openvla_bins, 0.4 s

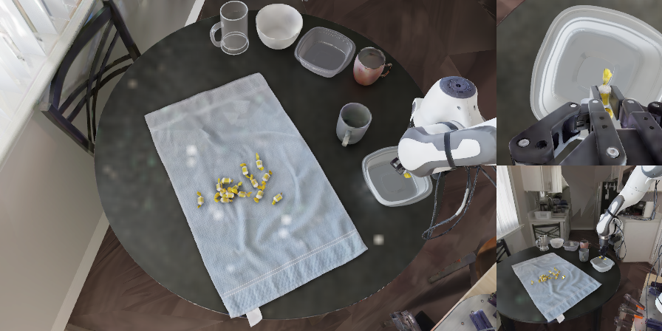R 415 7 1146, 1 48 88, -82 50 -26, 14. Camera 1116, 0 -46 -89

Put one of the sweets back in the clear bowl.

128 138 147 127 128 128 0
